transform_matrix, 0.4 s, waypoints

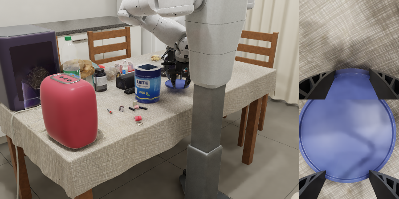R 371 -221 47, -21 14 -97, 58 82 -1, 58. L 266 -146 45, 20 -14 -97, 58 81 0, 58. Camera -684 958 577, 67 -63 -39, -68 -73 0
right matrix: -0.789 0.577 -0.210 0.371 0.560 0.817 0.137 -0.221 0.251 -0.010 -0.968 0.047; gripper: 0.058
left matrix: -0.789 0.581 0.197 0.266 0.563 0.814 -0.143 -0.146 -0.244 -0.002 -0.970 0.045; gripper: 0.058

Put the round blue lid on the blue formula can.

right matrix: -0.743 0.638 -0.201 0.370 0.618 0.770 0.161 -0.215 0.257 -0.004 -0.966 0.142; gripper: 0.056
left matrix: -0.740 0.643 0.198 0.277 0.622 0.766 -0.163 -0.137 -0.256 0.003 -0.967 0.144; gripper: 0.056
